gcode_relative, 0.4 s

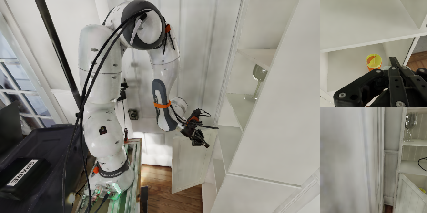R 462 107 -210, 72 -38 -57, -48 -88 -1, 0. Camera 187 -360 355, 5 85 -53, 100 -8 -4

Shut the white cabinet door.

G91 G1 X-11.9 Y55.6 Z0.2 A2.0 B2.9 C-3.4 S0.2
